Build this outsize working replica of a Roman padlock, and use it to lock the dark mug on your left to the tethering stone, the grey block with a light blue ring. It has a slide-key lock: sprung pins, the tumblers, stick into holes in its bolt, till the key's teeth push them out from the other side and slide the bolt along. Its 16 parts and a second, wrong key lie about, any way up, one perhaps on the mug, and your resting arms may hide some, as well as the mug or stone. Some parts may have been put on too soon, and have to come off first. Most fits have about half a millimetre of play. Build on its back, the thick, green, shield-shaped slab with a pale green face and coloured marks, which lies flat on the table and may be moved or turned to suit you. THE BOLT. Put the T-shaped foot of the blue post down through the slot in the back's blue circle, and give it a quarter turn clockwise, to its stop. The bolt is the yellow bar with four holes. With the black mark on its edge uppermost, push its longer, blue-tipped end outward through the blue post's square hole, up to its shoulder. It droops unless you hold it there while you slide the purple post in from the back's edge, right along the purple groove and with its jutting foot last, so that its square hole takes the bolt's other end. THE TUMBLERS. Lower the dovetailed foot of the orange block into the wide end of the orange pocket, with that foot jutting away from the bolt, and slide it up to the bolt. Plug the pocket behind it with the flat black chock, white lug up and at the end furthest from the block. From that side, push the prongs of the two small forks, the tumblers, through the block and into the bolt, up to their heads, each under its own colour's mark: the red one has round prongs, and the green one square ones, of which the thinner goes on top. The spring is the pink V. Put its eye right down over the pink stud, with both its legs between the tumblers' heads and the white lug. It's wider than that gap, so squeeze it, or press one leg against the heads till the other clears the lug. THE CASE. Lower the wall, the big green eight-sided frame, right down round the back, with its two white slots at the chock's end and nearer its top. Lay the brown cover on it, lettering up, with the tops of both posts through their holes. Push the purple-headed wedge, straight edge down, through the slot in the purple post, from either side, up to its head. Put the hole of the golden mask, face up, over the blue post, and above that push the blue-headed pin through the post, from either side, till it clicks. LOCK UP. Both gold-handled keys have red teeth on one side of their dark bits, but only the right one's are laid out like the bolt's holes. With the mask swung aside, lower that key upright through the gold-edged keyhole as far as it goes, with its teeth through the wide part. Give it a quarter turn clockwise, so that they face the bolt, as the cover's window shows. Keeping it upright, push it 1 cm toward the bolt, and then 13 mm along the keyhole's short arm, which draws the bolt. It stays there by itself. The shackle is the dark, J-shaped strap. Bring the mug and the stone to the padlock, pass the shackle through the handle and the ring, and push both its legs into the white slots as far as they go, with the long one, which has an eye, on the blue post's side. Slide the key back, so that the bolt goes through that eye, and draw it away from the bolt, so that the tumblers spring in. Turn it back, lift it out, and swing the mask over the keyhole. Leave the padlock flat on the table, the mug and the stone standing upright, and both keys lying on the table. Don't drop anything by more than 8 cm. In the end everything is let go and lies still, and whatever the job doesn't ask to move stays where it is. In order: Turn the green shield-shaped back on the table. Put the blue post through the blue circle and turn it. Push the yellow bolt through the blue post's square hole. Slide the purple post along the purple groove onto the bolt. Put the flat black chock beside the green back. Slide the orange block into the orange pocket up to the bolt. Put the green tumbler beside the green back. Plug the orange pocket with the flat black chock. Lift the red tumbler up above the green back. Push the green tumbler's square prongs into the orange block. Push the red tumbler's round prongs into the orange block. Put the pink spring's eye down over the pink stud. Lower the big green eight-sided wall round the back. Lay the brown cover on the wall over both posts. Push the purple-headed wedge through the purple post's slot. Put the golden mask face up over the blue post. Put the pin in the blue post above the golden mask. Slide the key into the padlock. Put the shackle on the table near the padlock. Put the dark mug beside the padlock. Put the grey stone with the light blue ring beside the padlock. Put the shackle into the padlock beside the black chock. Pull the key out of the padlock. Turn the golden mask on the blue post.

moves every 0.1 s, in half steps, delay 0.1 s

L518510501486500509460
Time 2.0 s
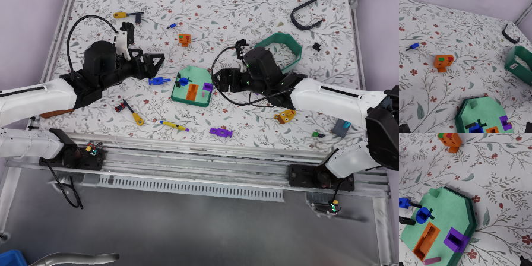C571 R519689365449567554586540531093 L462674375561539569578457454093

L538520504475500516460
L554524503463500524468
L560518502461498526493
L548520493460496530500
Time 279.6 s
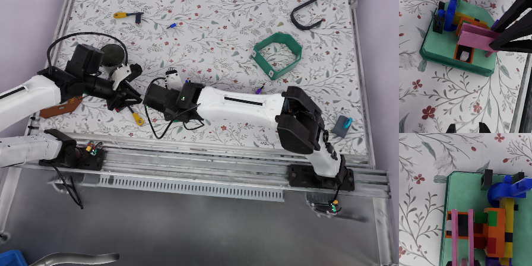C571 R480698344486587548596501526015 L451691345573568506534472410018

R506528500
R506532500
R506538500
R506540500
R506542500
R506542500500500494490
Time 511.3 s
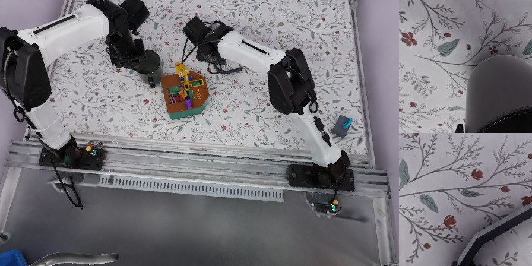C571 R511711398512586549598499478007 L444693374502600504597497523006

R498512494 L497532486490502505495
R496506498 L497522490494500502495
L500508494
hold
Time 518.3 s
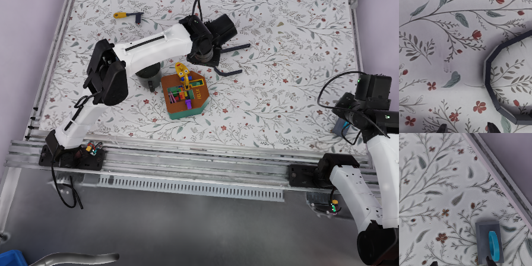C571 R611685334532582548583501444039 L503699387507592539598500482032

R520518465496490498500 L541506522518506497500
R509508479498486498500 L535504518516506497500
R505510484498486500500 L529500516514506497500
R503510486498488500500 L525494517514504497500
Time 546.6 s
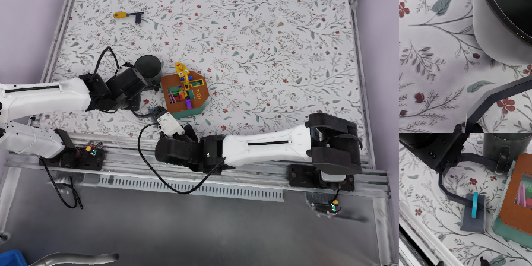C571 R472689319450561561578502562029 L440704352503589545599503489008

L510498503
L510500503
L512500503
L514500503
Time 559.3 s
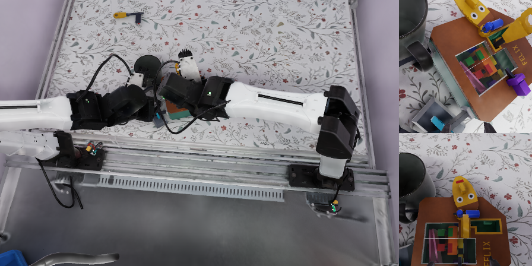C571 R489677350482572567597501524044 L465688341547572552588464470026

L483506519510486503500
L483508517510488505500
L485508515508490506500
L489504511506494506500
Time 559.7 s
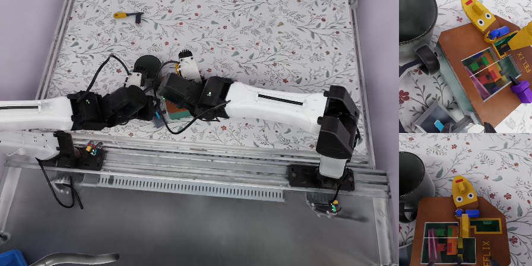C571 R489677350483572567597501524044 L463688343544571555590465473026

L494500506504496504500
L496498502
hold
hold
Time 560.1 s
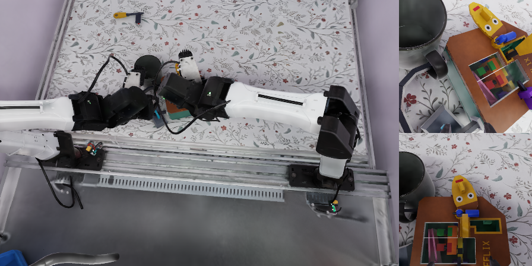C571 R489677350483572567597501524044 L463688344542570558591467474026

hold
R500510508
R499518516502502500500
R497528524504502500500
R494532530506502500500
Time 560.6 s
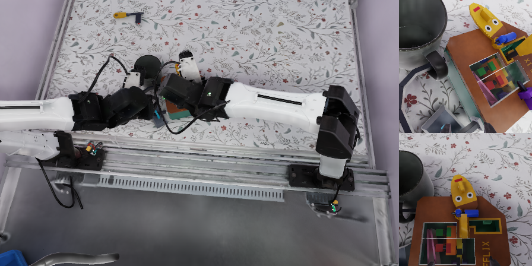C571 R490679351483572567597501524044 L462688344542570558591467474026

R492528533
R490522533
R491508525
R491506525
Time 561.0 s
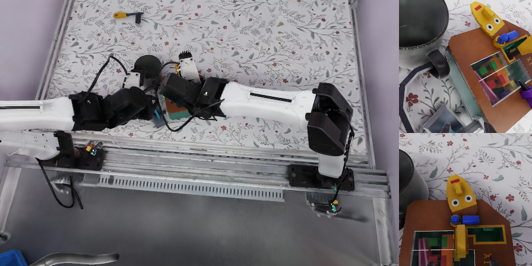C571 R489685355484571568597500523044 L462689344541570558591468474026

R493508520 L504498500
R493510520 L504498500
R495508516 L504498500
R495508516 L504498500
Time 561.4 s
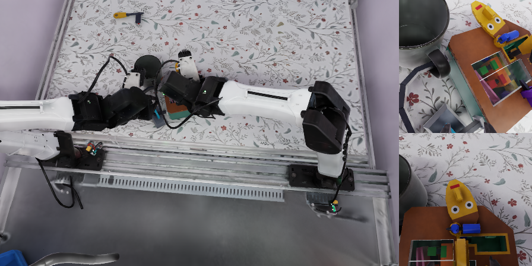C571 R488686357484571569597500522044 L462689343541571558591468474026

R495508514 L504498500
R493510516 L504498500
R495512516 L504498500
R495508512 L504498500
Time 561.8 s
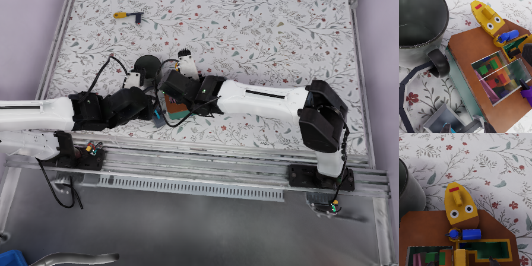C571 R488688359484571569597500522044 L462689343541571557591468474026

R495502510 L502496500
R494498506 L502496500
R496498504 L502496502
R496498504 L502496502
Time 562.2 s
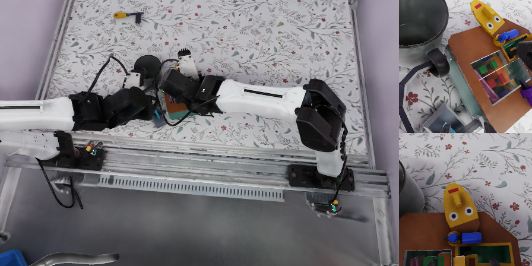C571 R488688359484570569597500523044 L462689343541571557591468474026

R496498504 L502496502
R496498504 L502496502
R498498504 L502496502
hold
hold
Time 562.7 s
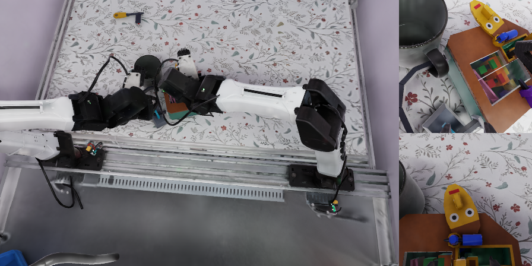C571 R488688360484570569597499523044 L462688343542571557591467474026

R498496500
hold
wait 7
R498498500500500500460
R498498500500500500460
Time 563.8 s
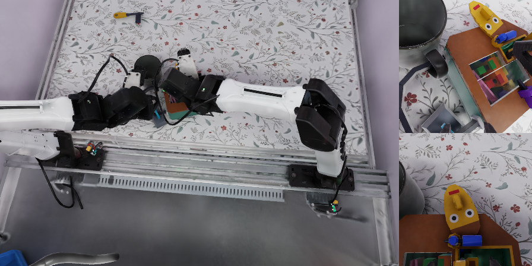C571 R488688360484570569597499523029 L462688343542570557591467474026

R498498500500500500471
R502498500500500500490
R502498500500500498490
R502498500500500498490
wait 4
R499490510506504500490
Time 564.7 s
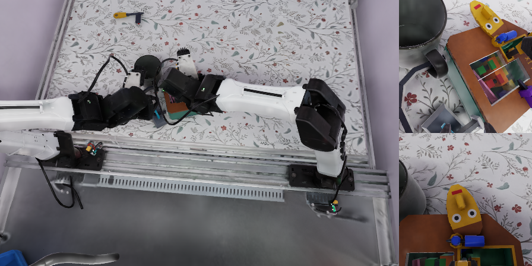C571 R487688360483570569597500524010 L462688343542570557591467474026

R497482522510510501490
R497482522510508501490
R499482522510508503490
R499484524510508505490
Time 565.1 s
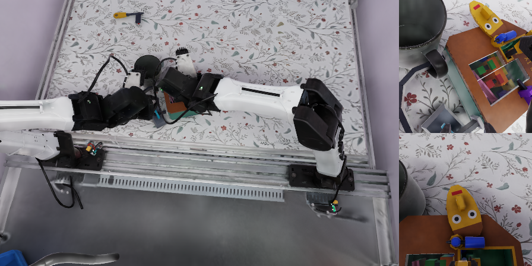C571 R487688360485571569597498523011 L463688343542570557591467474026

R499484524510508505490
R498484526510508505490
R500484528510508505490
R498482528510508507490
R498482530510508507490
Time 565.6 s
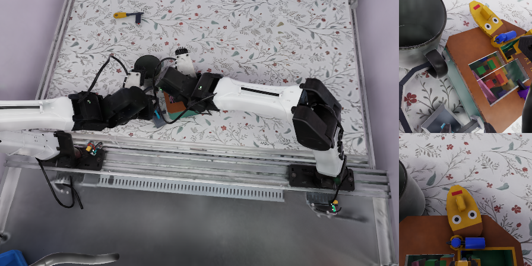C571 R487688361485571569597498523011 L463688343542570557591467474026

R498482530510508507490
R498482532510508507490
R498482530510508507490
R498484530510508507490
